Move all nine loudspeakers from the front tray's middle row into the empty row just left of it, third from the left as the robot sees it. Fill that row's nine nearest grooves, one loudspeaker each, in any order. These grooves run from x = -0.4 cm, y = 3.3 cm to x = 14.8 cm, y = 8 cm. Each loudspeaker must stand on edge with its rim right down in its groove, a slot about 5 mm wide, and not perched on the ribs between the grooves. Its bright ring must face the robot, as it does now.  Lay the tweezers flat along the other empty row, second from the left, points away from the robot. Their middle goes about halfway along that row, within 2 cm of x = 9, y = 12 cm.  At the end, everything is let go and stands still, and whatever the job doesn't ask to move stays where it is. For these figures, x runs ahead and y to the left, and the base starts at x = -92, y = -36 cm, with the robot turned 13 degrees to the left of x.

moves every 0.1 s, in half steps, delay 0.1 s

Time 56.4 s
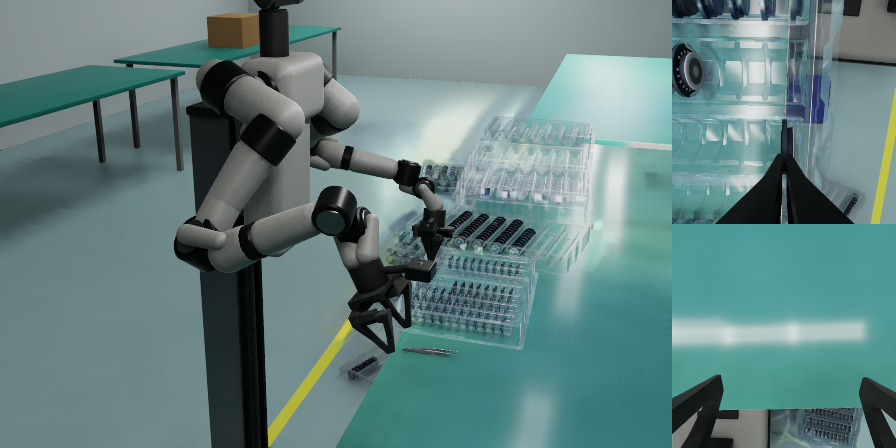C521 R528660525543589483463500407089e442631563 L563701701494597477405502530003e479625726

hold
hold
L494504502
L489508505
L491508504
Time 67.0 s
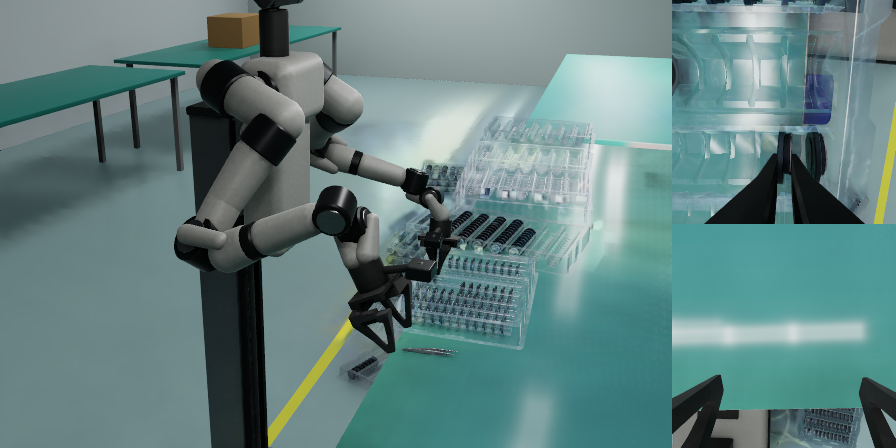C521 R528659525543589483463500407089e442631563 L566707700493597477405500531009e486626725

L492500506
L493502503
L496502502499500503510
L498502501499500503510
L496476502501500502508e488502496
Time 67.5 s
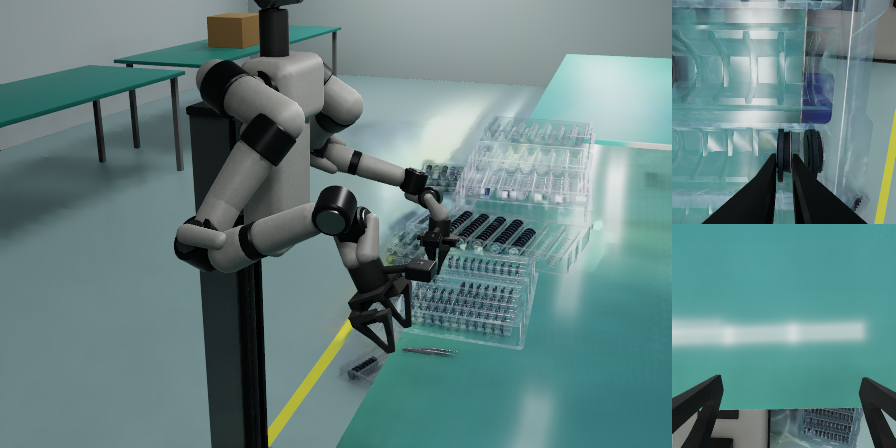C521 R528659525543589483463500407089e442631563 L566708700493597477405501531013e485626725

L496448502e478498498
L508440488
L512458476
L524476458
L539484443
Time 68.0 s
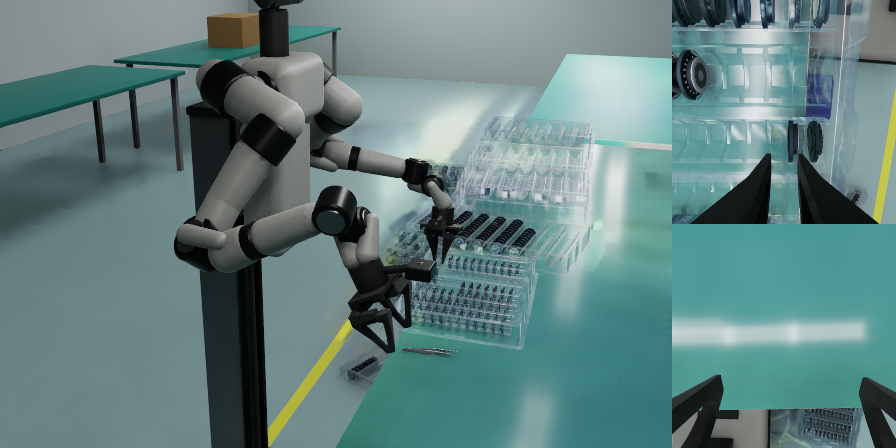C521 R528659525543589483463500407089e442631563 L568698697493597477405500531017e485626725

L539488447
L538494461e548486506
L529502466e547482509
L526504474
L525500483
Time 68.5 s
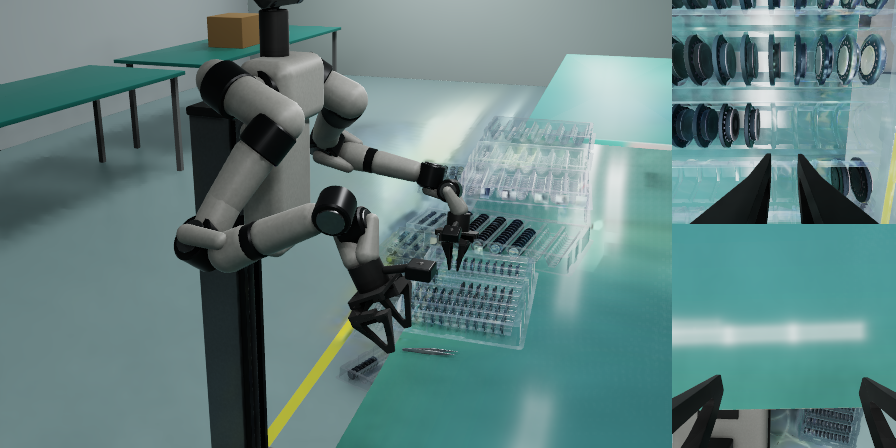C521 R528659525543589483463500407089e442631563 L575698685492597477405500532017e495625724

L520502485
L515506489
L510510492
L507512497e514492503
L507510495e514492503
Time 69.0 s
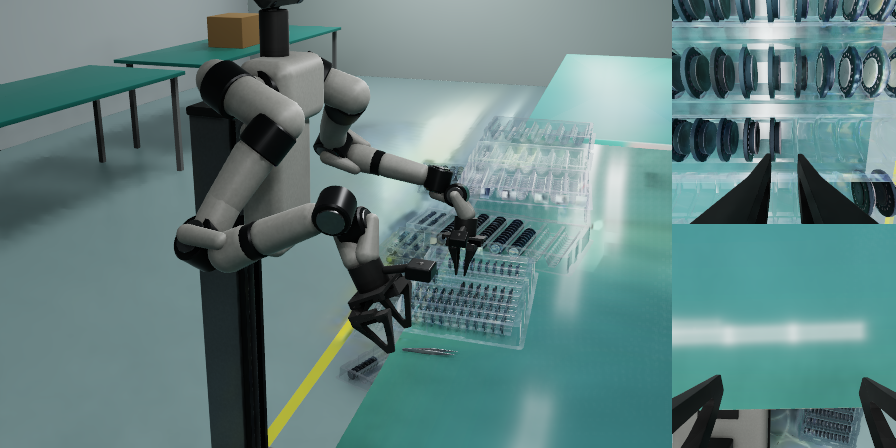C521 R528659525543589483463500407089e442631563 L579700681492597477405500533017e500625722

L506510498
L508506499
L504504500
hold
hold
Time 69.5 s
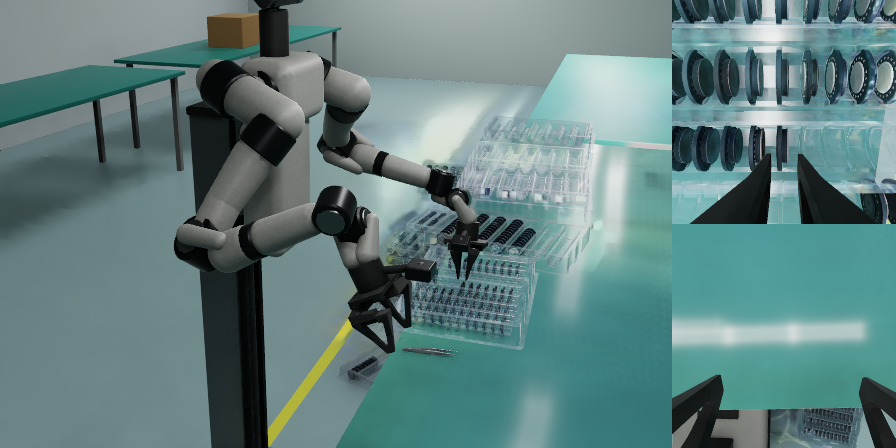C521 R528659525543589483463500407089e442631563 L580702680492597477405500532017e502625722

hold
L503510501
L503520501
L500522500
L500520500
L501512497497500499490
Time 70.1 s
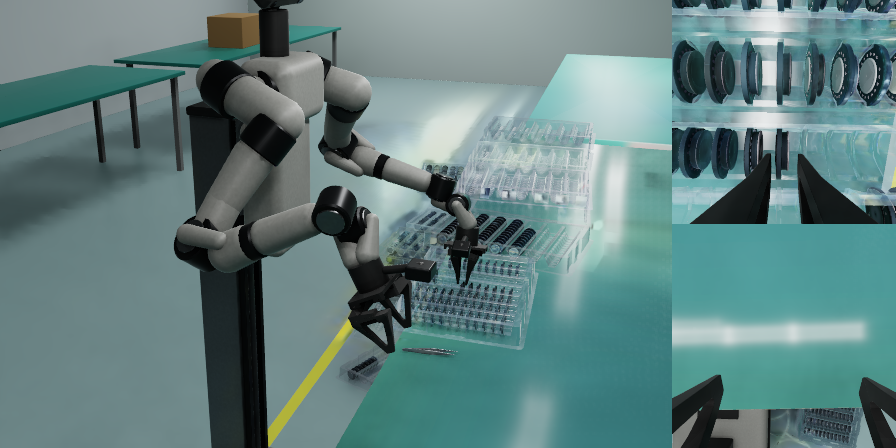C521 R528659525543589483463500407089e442631563 L580707681492597478405499531017e503626721

L501506497497500499490
L501500497499502498495
hold
L499472498
L499448498
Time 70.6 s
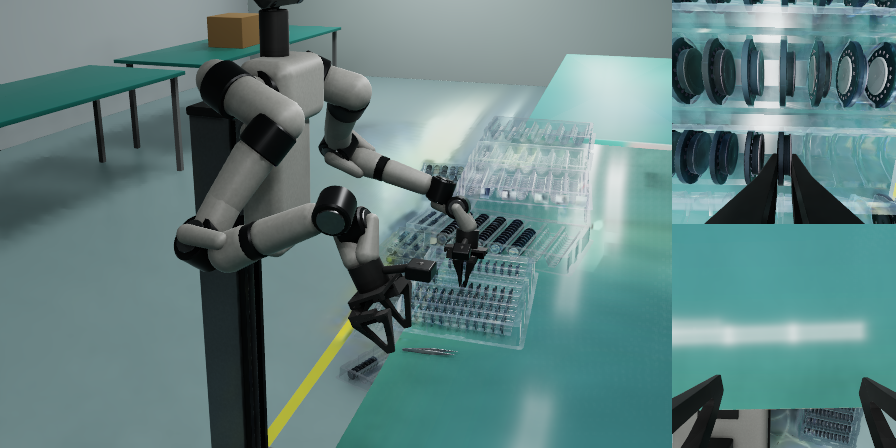C521 R528659525543589483463500407089e442631563 L580707680493597477405501531009e502626721

L498430505
L490434513
L468460537
L454480556
L456496551500500506500e465476530
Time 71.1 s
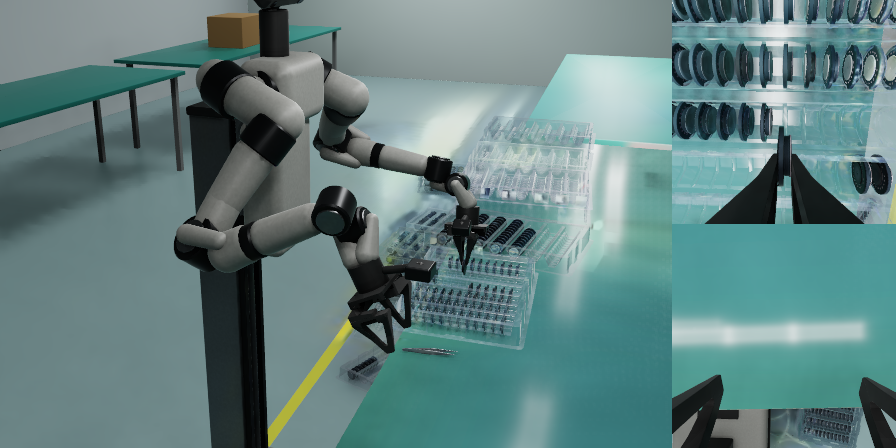C521 R528659525542589483463500407089e442631563 L580692684496597476405503530009e498623726

L452508546500502506500e467478525
L459508547
L464510549
L470526527
L483532518
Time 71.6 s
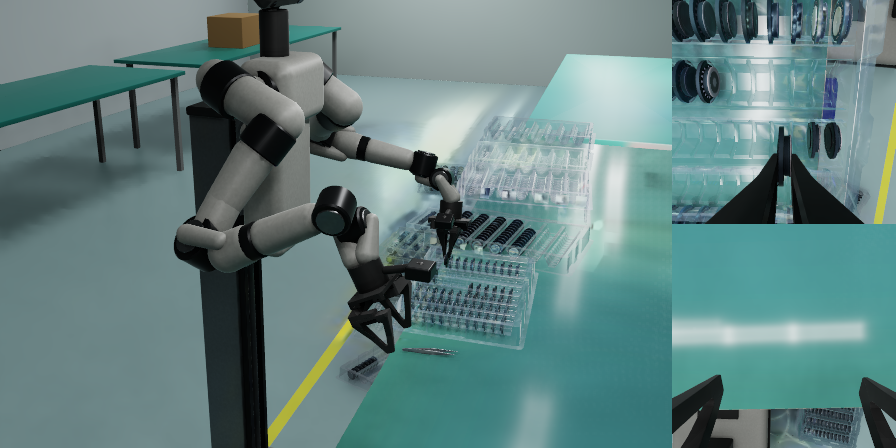C521 R528659525543589483463500407089e442631563 L572694696493597477405501531009e490620730

L490530508
L494520502
L500514500
L504508498
L501510497e500510489
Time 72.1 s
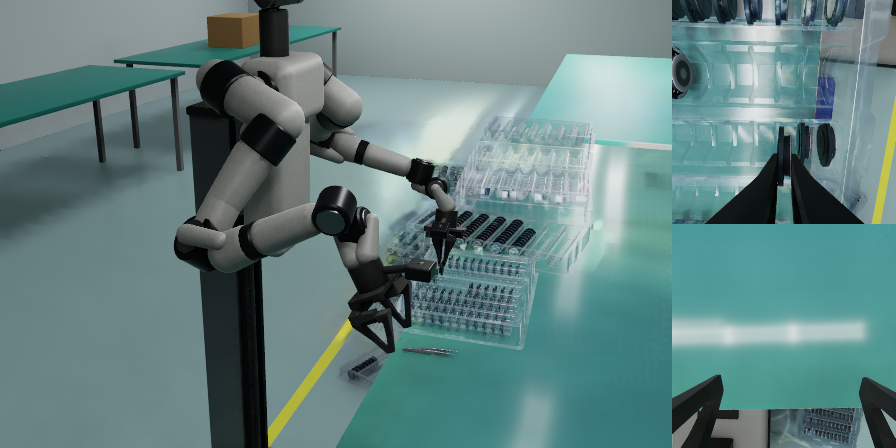C521 R528659525543589483463500407089e442631563 L570701698493597477405500530009e490621729

L501512497e500512489
L500514496
L499512498
L503504497
hold
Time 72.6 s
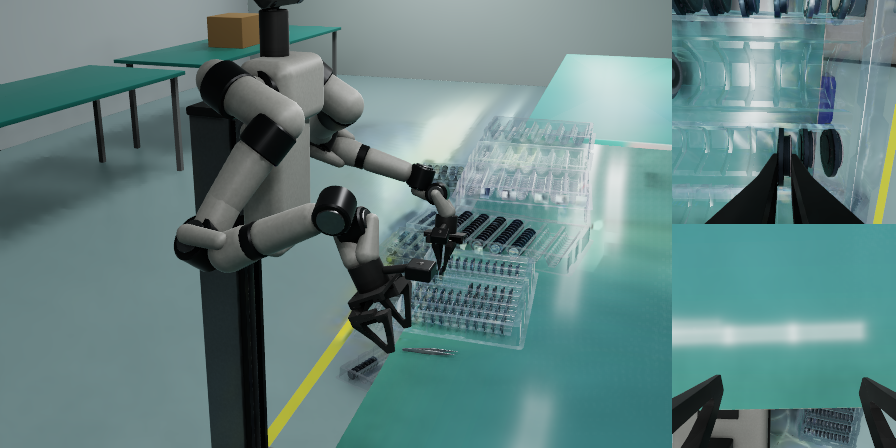C521 R528659525543589483463500407089e442631563 L570704698492597477405500530009e490622728

hold
hold
hold
L503504501
L503508503
L504510500
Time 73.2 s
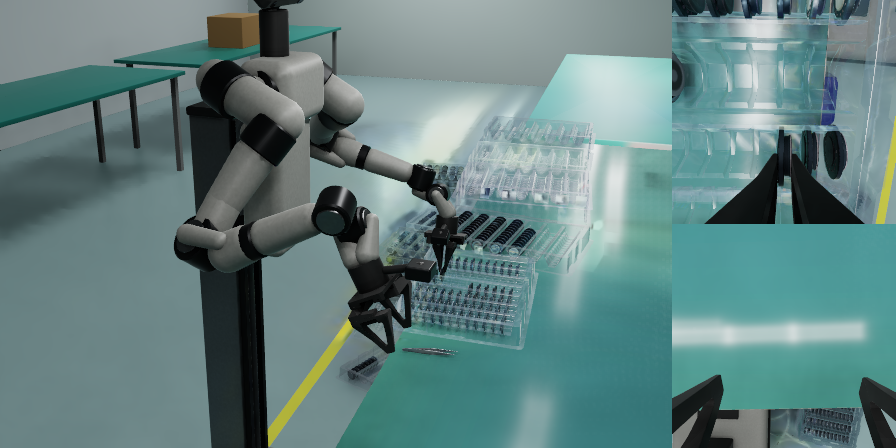C521 R528659525543589483463500407089e442631563 L570705698493597477405500531009e491622728

L506508498
L507508497
L508512499
L504506500
L504498498
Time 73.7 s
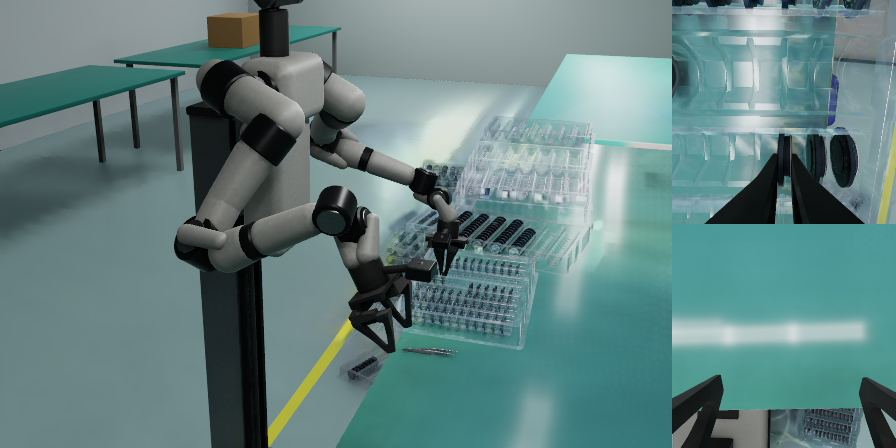C521 R528659525543589483463500407089e442631563 L571707698492597477405500531009e493623727

L504498498
L504498498
L504498498
L504498498
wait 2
L497498503
L490498506
L490500506
L492504506
L496502502501500502510
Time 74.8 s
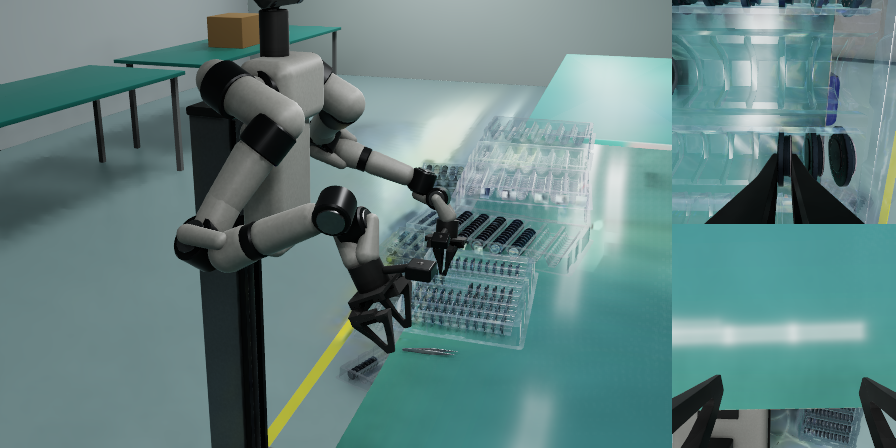C521 R528659525543589483463500407089e442631563 L571707698493597477405501531009e492623727

L498502501501500502510
L496476502500500500508
L497448503
L506442489
L511458478
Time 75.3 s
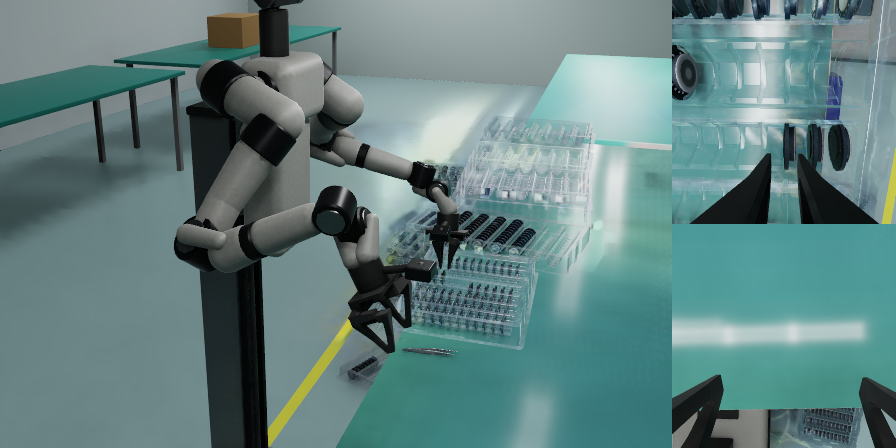C521 R528659525543589483463500407089e442631563 L572701698495597476405503531017e491622728

L524476458
L540484445
L540488449
L539492462
L531502470
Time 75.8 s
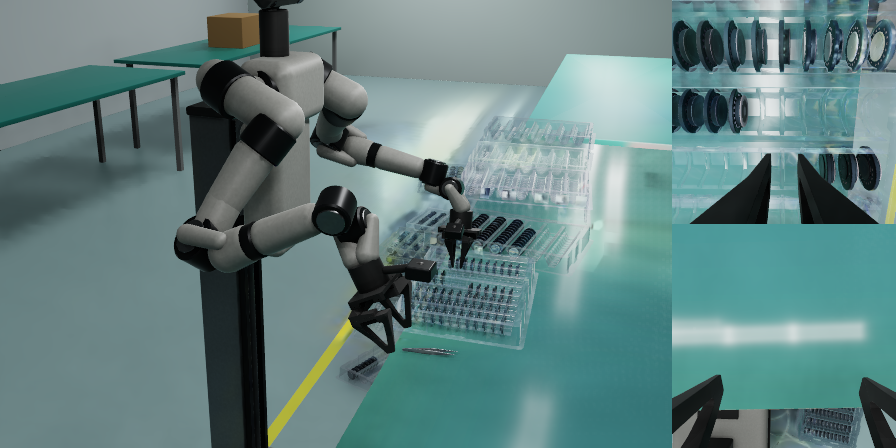C521 R528659525543589483463500407089e442631563 L578697687494597476405502532017e498622726

L523506473
L524502479
L520500485
L511506491
L506510493
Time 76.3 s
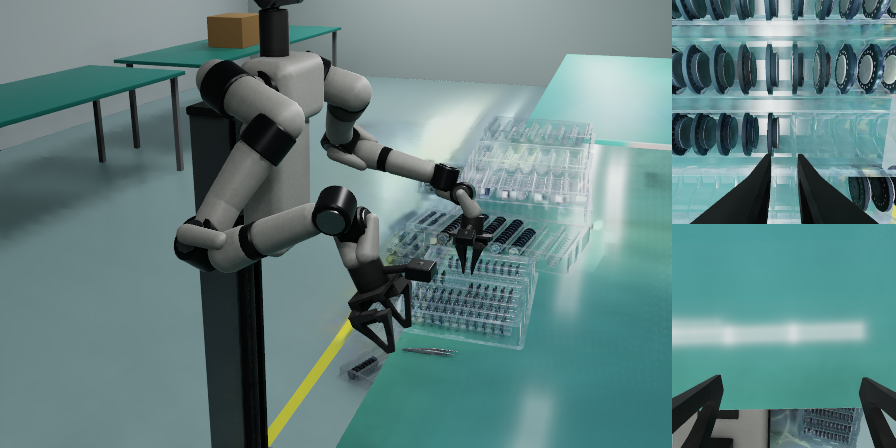C521 R528659525543589483463500407089e442631563 L584699680493597476405501533017e505623723

L507512495e514496497
L507510495e514496497
L507508497
L508508499
L504504500
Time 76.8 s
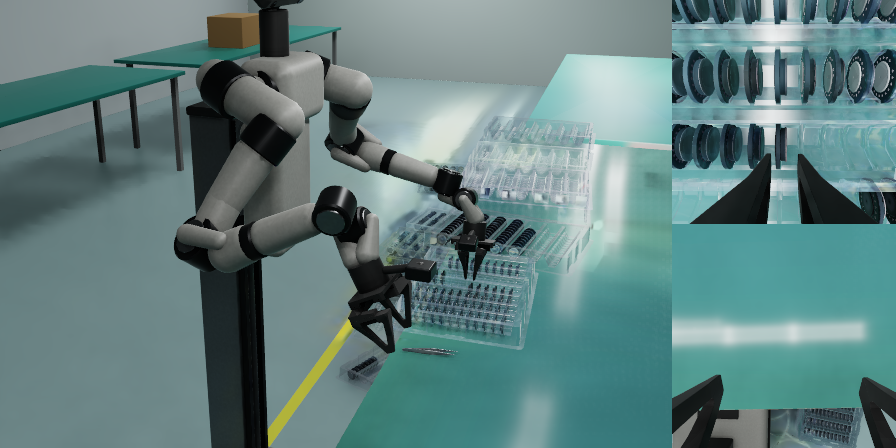C521 R528659525543589483463500407089e442631563 L585702679493597476405501532017e507623722

hold
hold
hold
L502508499
L502518499
L500524500
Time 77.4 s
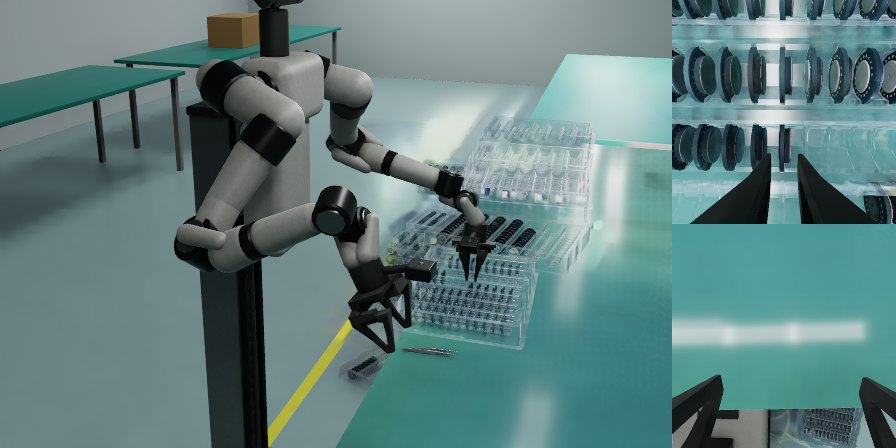C521 R528659525543589483463500407089e442631563 L585703679493597477405501531017e508624721

L499522498
L499512498500500500490
L499504498500500500490
L499500498500502500495
L499500498
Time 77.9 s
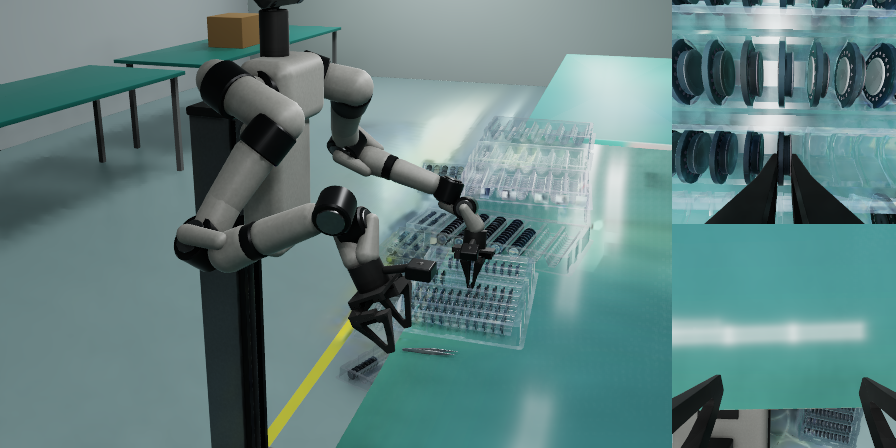C521 R528659525543589483463500407089e442631563 L585707679493597477405500530009e508624720

L500474500
L499448498
L498432505
L492436512
L469462541
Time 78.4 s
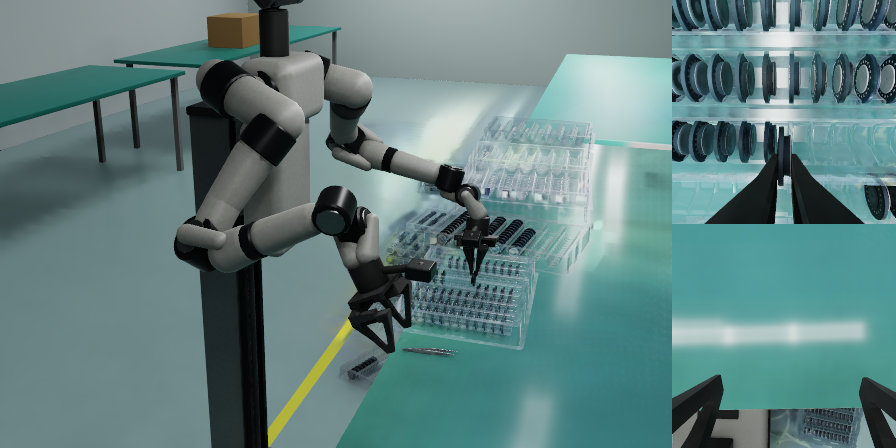C521 R528659525543589483463500407089e442631563 L587697678495597476405503532009e507622723

L455480560
L455496553503500507500
L451510549501502508500
L456510544
L459514552e465486519
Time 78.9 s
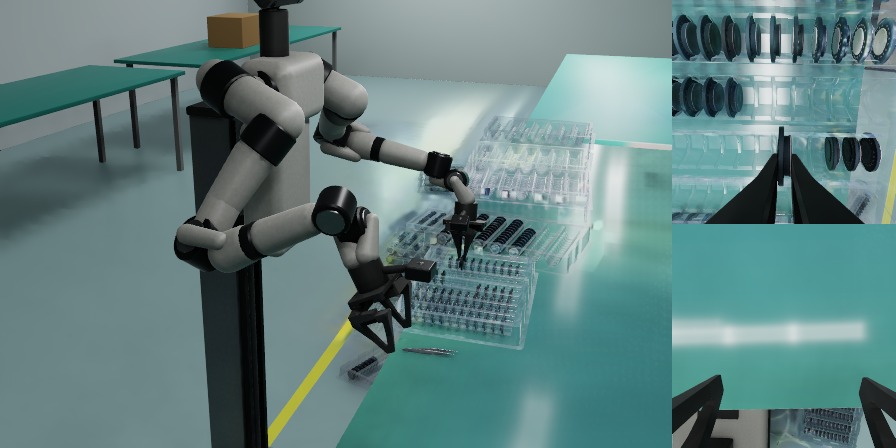C521 R528659525543589483463500407089e442631563 L580692690494597476405502531009e499620728

L469528530e483490511
L484534519
L490530508
L497516503
L503512501
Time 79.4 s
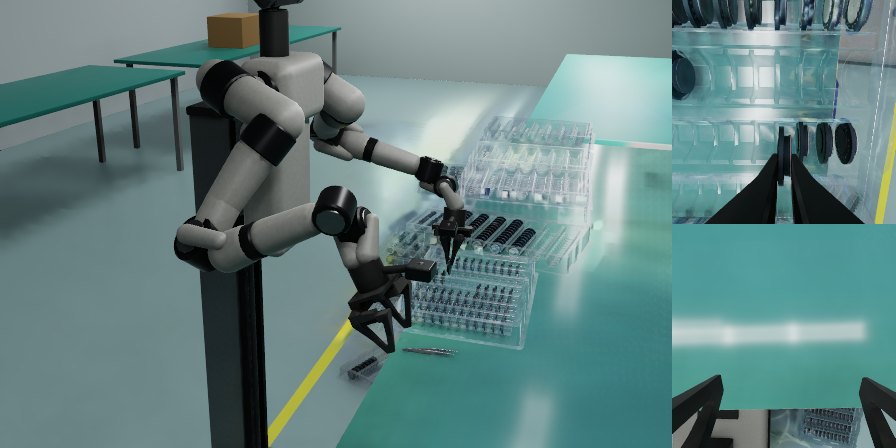C521 R528659525543589483463500407089e442631563 L574699696492597477405499531009e495619730

L502512499
L500514500
L502512499
L501512497
L503512497
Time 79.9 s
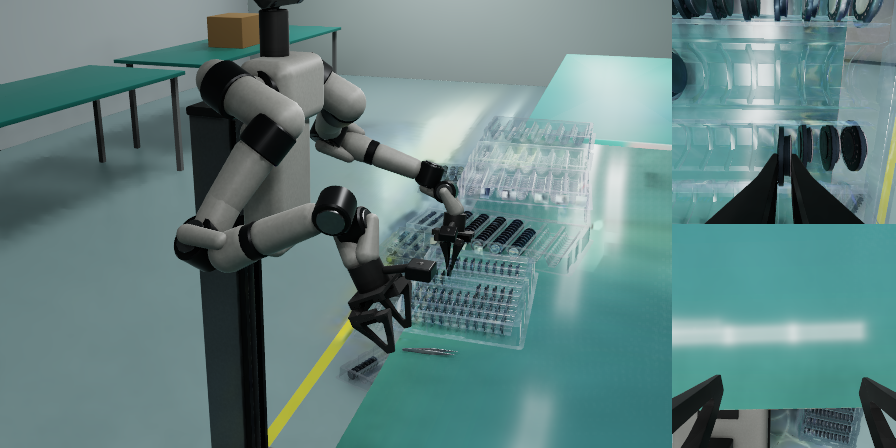C521 R528659525543589483463500407089e442631563 L574703697492597477405499531009e497619729

L502508499
hold
hold
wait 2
L502502499
L504506500
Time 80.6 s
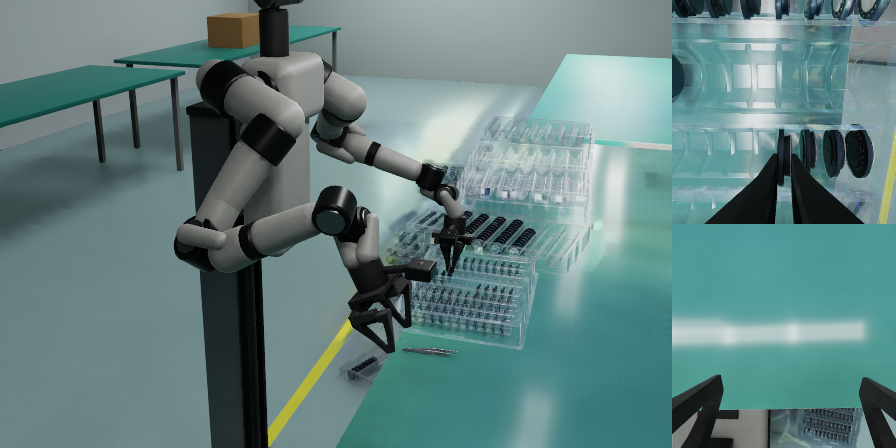C521 R528659525543589483463500407089e442631563 L575704696492597477405500531009e498620729

L504508498
L504508498
L505508496
L506508498
L506502498
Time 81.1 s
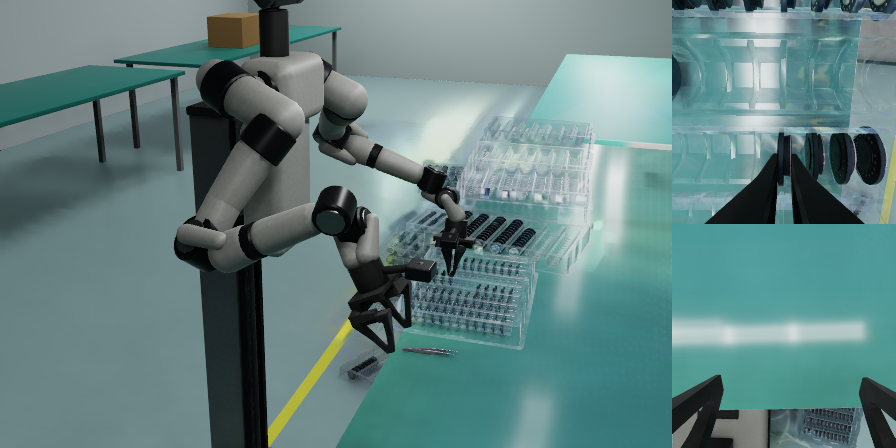C521 R528659525543589483463500407089e442631563 L575707696492597477405499531009e499620728

L506498498
L504498498
L504498498
L504498498
L504498498
L504498498
L504498498
L497498503
L490498508
L492500506
L493502503
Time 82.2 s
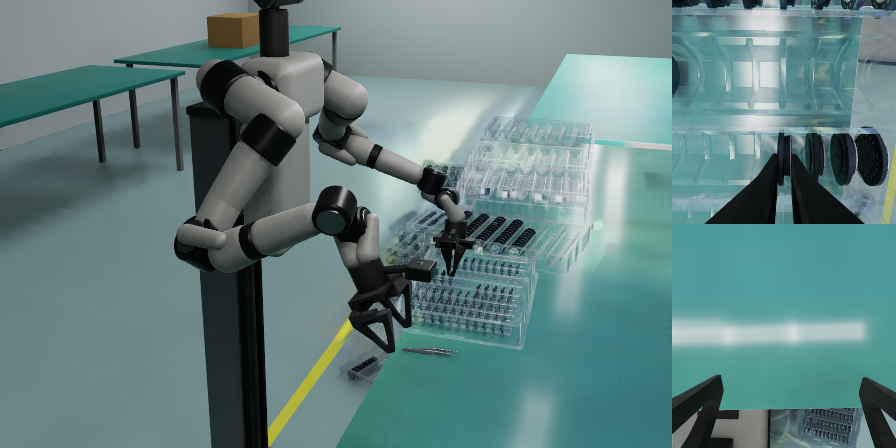C521 R528659525543589483463500407089e442631563 L575707697492597476405500531009e499620728

L496502502500500500510
L498502501500500500510
L498476501500500500508
L494452502
L504446490
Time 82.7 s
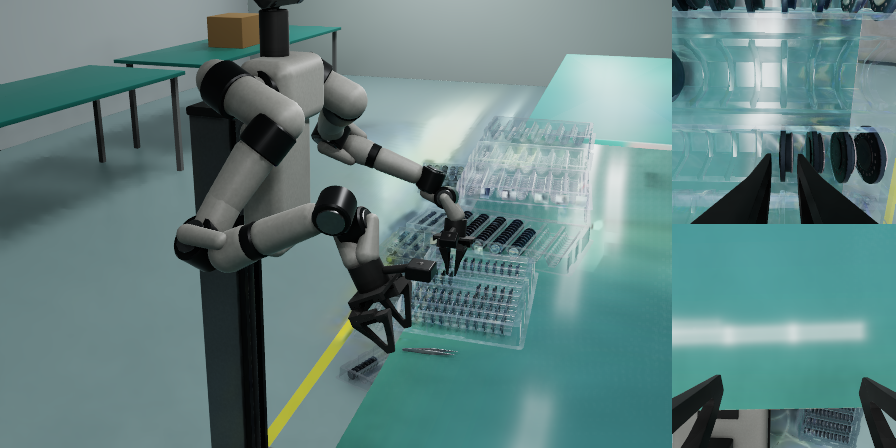C521 R528659525543589483463500407089e442631563 L576704696494597476405502531017e498620728

L509460479
L522476459
L537484444
L540488449
L539494462
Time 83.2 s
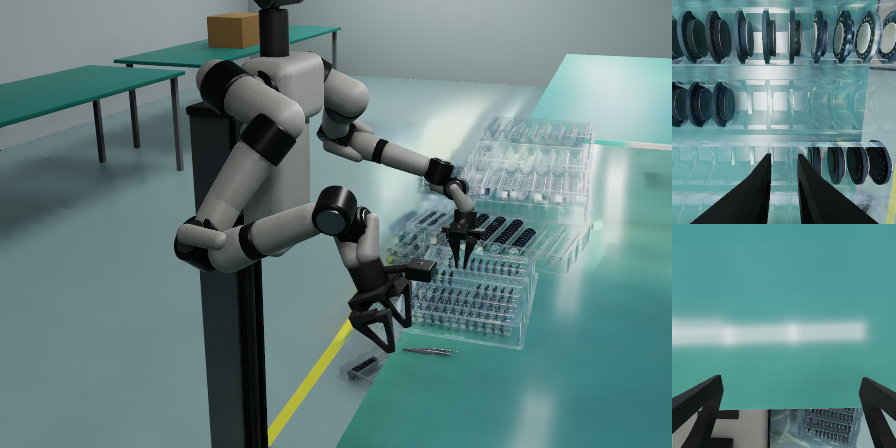C521 R528659525543589483463500407089e442631563 L582697686493597476405501533017e503619727

L531502470
L523506471
L521502478
L517502484
L509506490
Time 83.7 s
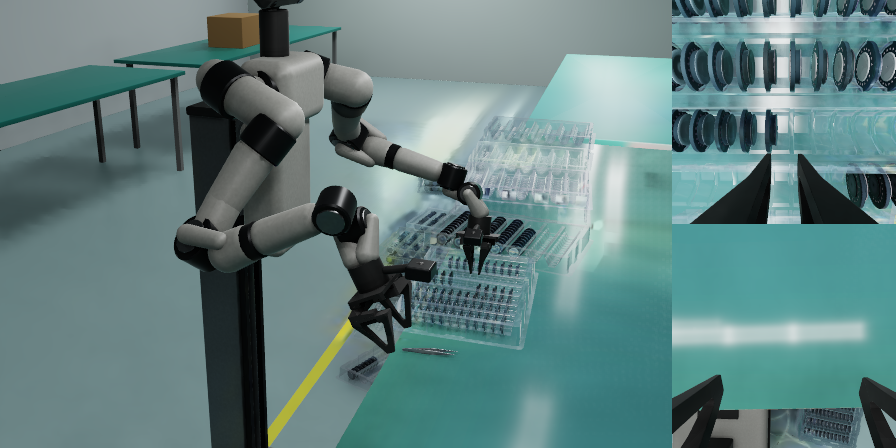C521 R528659525543589483463500407089e442631563 L589698679494597476405502532017e510621723

L504510494
L500514496
L502512495
L504512494
L504510494
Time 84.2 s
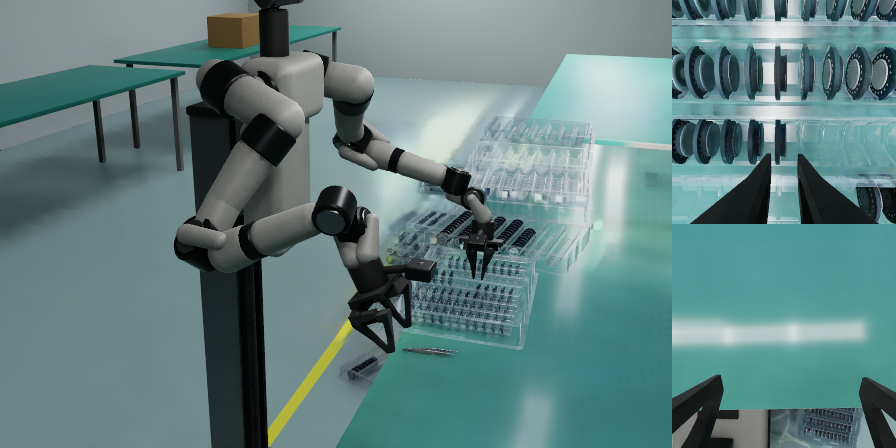C521 R528659525543589483463500407089e442631563 L589701678493597477405500531017e512622720

L502504495
hold
hold
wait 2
L498510501
L497520499
